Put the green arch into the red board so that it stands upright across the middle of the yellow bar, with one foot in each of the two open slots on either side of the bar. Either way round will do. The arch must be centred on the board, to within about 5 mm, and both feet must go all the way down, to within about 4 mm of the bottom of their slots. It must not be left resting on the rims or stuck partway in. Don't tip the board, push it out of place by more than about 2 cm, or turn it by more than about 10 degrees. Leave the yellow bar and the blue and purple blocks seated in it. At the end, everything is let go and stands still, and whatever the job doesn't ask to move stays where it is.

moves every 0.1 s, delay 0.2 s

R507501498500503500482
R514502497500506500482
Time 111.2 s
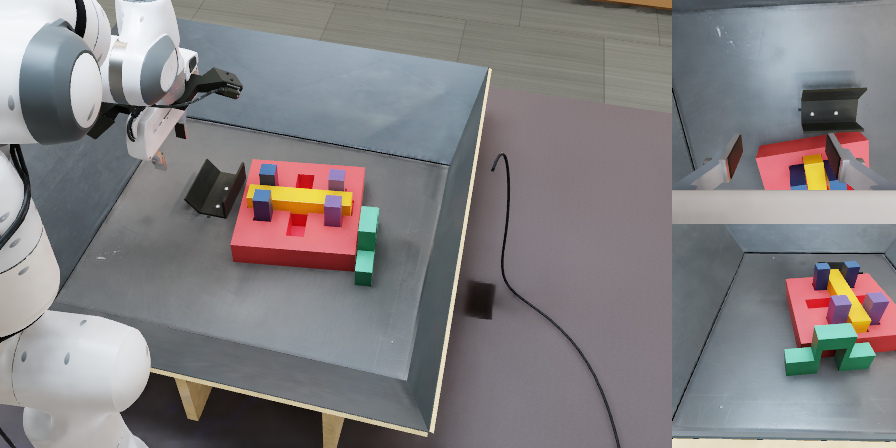C549 R428722486497600501528500596078e419605384

R529503494500513500491
R540505491500518500500
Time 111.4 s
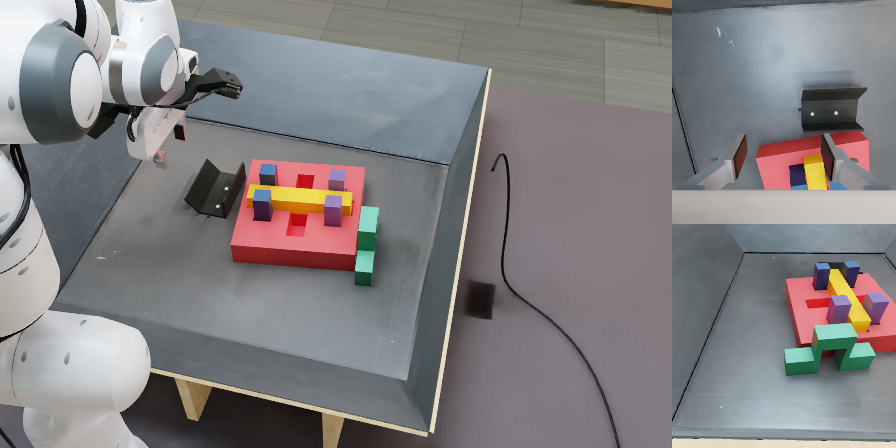C549 R428722486497600501529500596061e419605384

R536504492500516500500
R538505492501517499500
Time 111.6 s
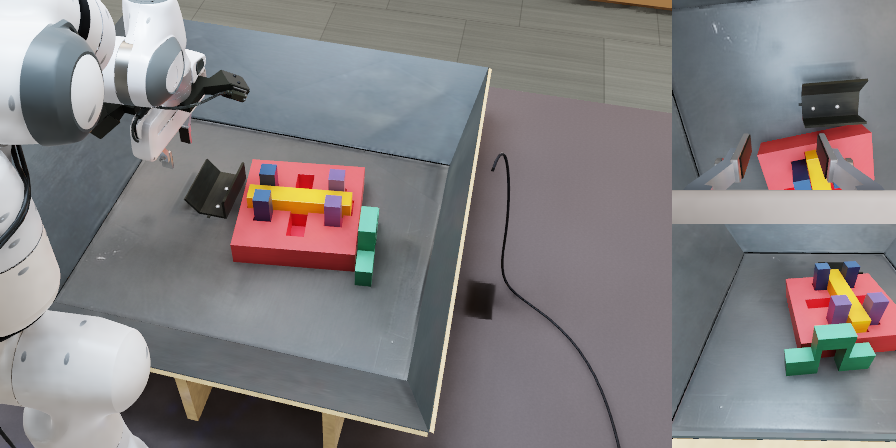C549 R432722485498600501534500594061e419605384

R538505492501519499500
R534505493501518499500
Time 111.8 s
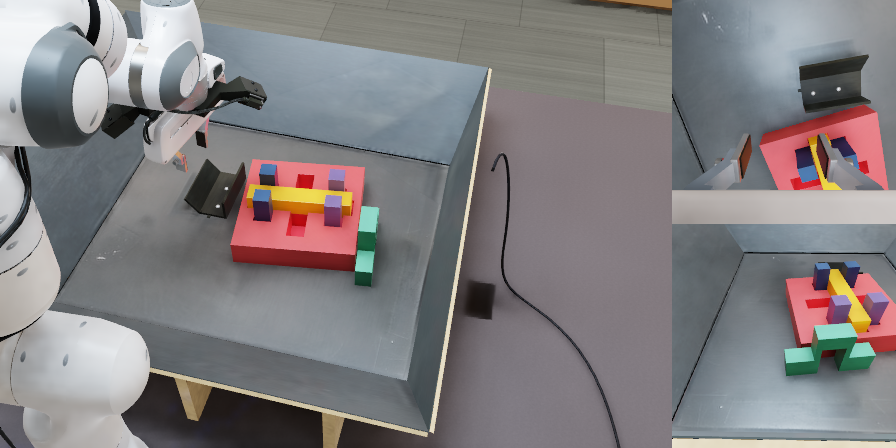C549 R438723484498600501542500591061e420605383

R538506492501519499500
R541506492501520499500
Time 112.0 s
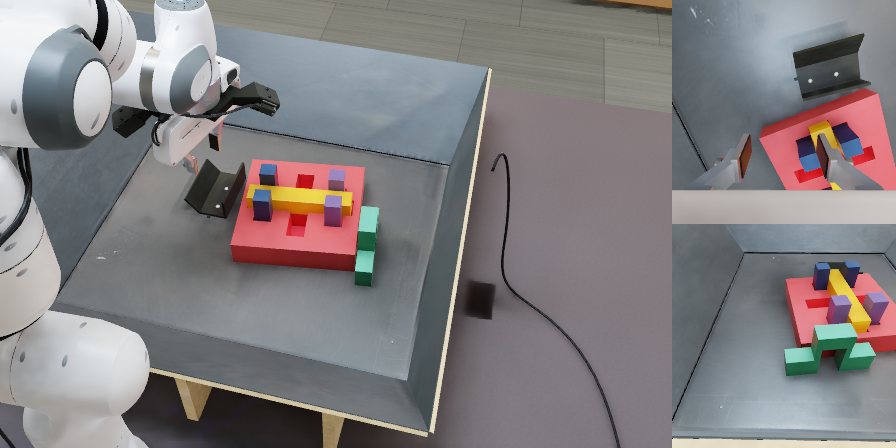C549 R445724482498600501552500586061e422605383

R537506493501518499500
R540506492500519499500
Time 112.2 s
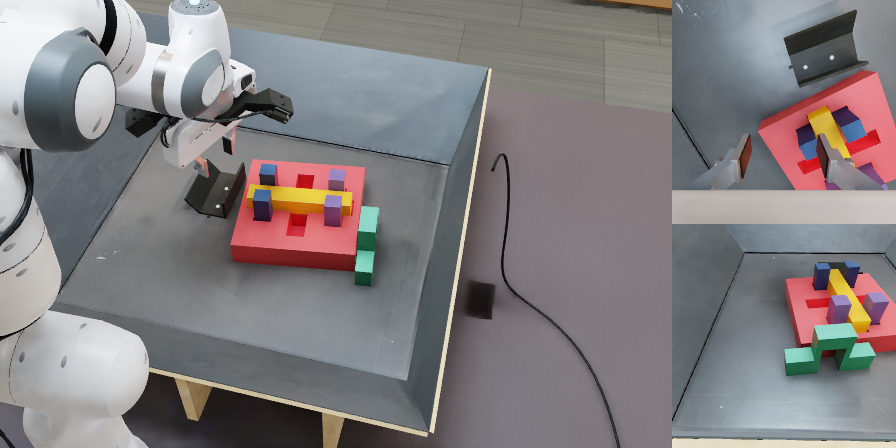C549 R450724481498600501557500582061e423605384

R541506492500520499500
R537504494500518499500
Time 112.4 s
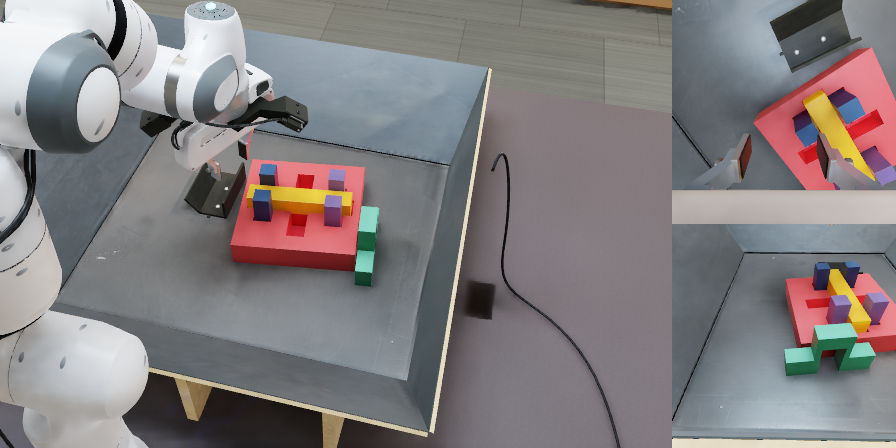C549 R457725479499600501566500575061e424605384

R540504495501519499500
R543504496501520499500
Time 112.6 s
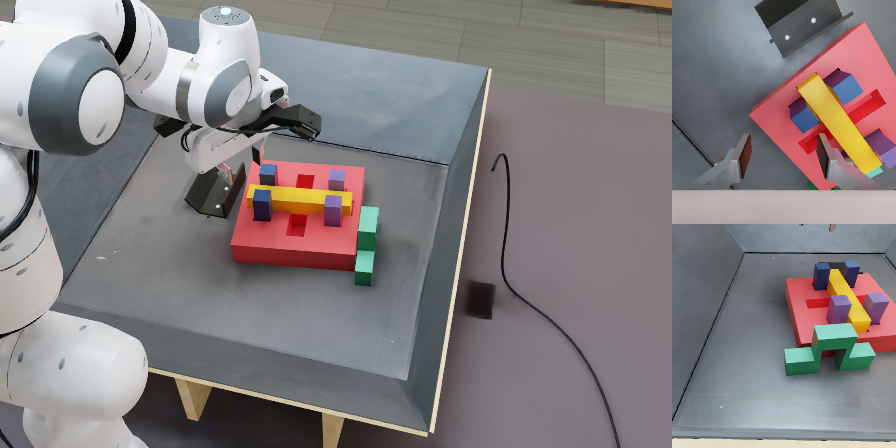C549 R463726477499600501573500568061e425606384

R539504498501518499500
R542504499500519500500
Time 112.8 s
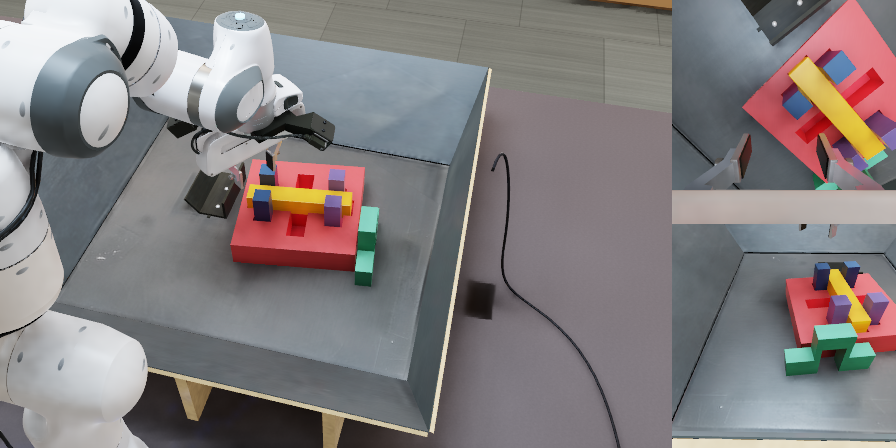C549 R468727476500600501579500561061e427606385

R544505499500521500500
R539504500500519500500
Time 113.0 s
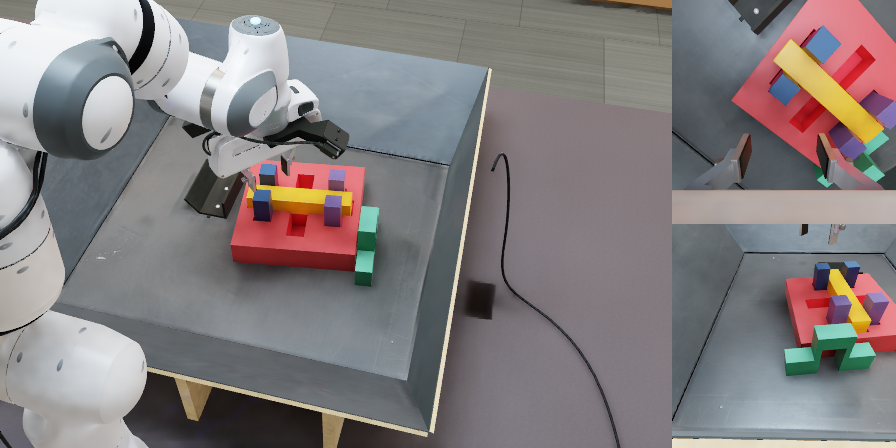C549 R474727474500600501584499554061e428606385

R541505499501520500500
R543505499501521501500
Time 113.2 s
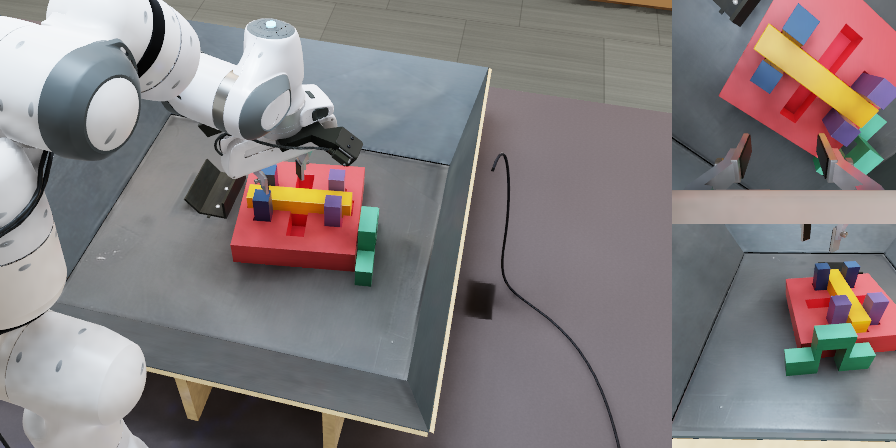C549 R479728473501600501588499548061e429607386

R538504500501519501500
R541504499501519501500
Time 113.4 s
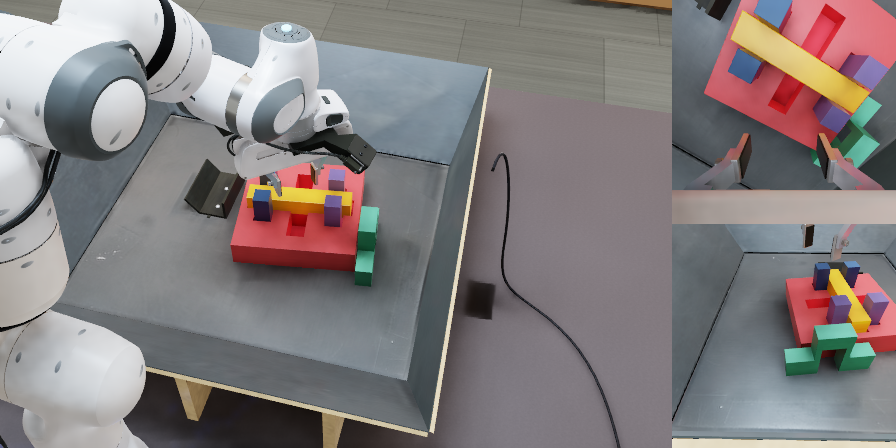C549 R485729472501600500592499539061e431608388

R543505499500521501500
R539504500500519501500
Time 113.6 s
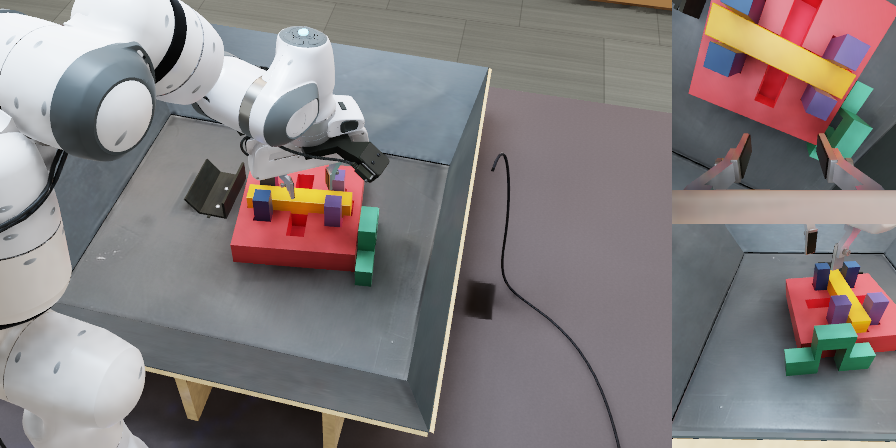C549 R493730470502600500596498529061e433609389

R540507499500519501500
R538508499500519501500
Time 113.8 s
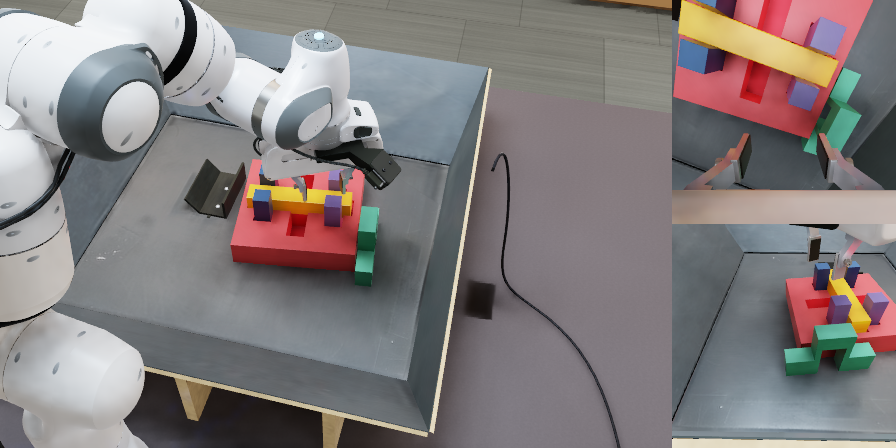C549 R499731469502600500598498519061e435610391

R536508499500518501500
R527506501500514502500
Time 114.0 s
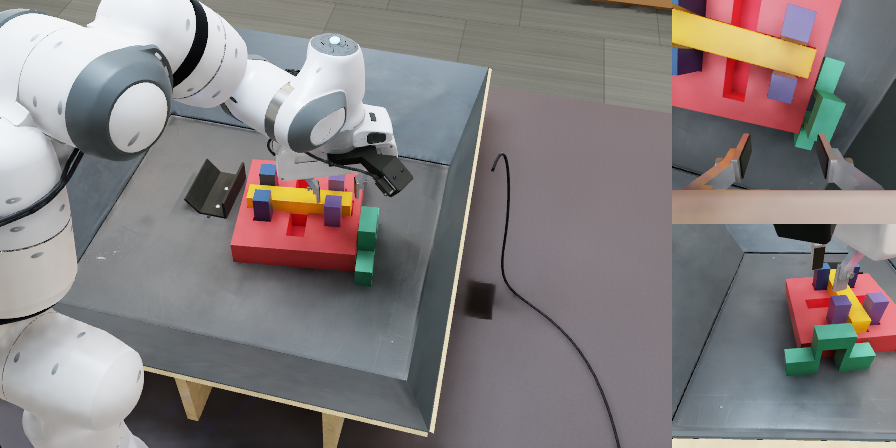C549 R503731468502600500599498513061e436611392

R522507502500512502500
R517508503500511502500
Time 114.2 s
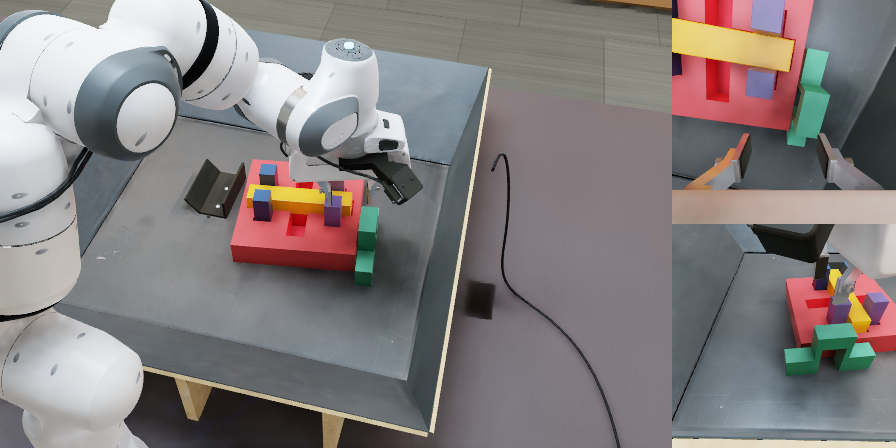C549 R509733467503600500600497503061e438613394

R515508503500511502500
R514508503500510502500
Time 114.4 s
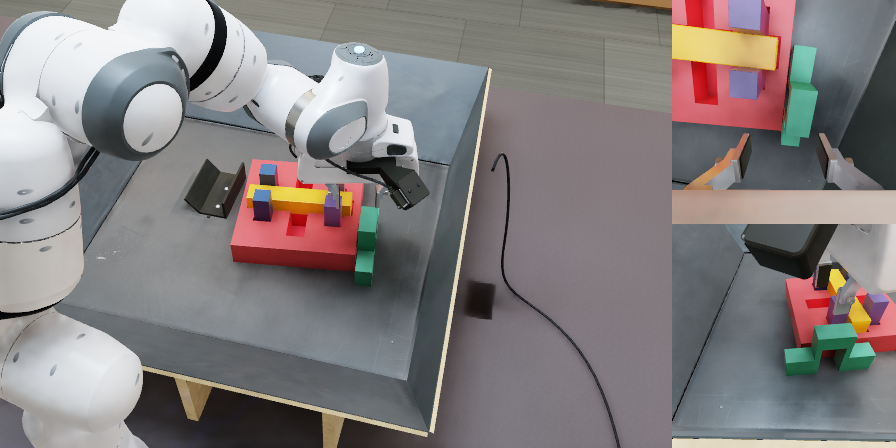C549 R512735466502600500600498499061e440614396

R513506503500508501500
R510506503500506501500
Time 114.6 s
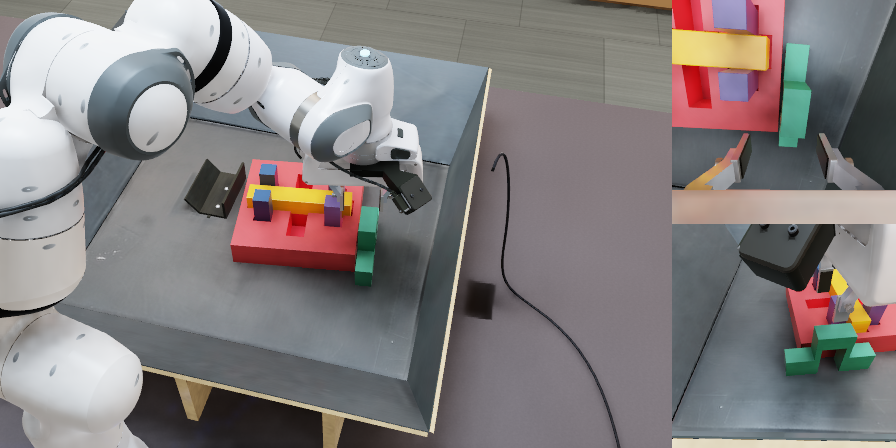C549 R513736466502600500600498496061e440615396

R508506504501504501500
R506507504501504501500
